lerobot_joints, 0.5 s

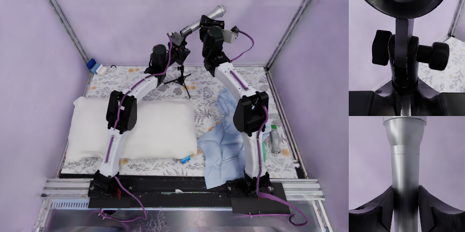R joints 21 131 124 15 30 78, 655 -115 379, 98 -16 13, 11 -16 -98, 33. L joints -24 140 120 24 21 -2, 621 -40 244, 70 -71 7, -71 -70 0, 7. Camera -120 9 855, 51 2 -86, 1 -100 -2
{"right_j1.pos": 20.8, "right_j2.pos": 131.3, "right_j3.pos": 124.0, "right_j4.pos": 15.3, "right_j5.pos": 29.9, "right_j6.pos": 77.5, "right_grip.pos": 37, "left_j1.pos": -24.2, "left_j2.pos": 140.2, "left_j3.pos": 119.9, "left_j4.pos": 24.2, "left_j5.pos": 21.2, "left_j6.pos": -1.8, "left_grip.pos": 8}

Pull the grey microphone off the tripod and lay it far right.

{"right_j1.pos": 19.1, "right_j2.pos": 130.6, "right_j3.pos": 124.3, "right_j4.pos": 14.9, "right_j5.pos": 32.5, "right_j6.pos": 76.6, "right_grip.pos": 0, "left_j1.pos": -24.0, "left_j2.pos": 140.2, "left_j3.pos": 119.8, "left_j4.pos": 24.1, "left_j5.pos": 21.3, "left_j6.pos": -2.1, "left_grip.pos": 0}
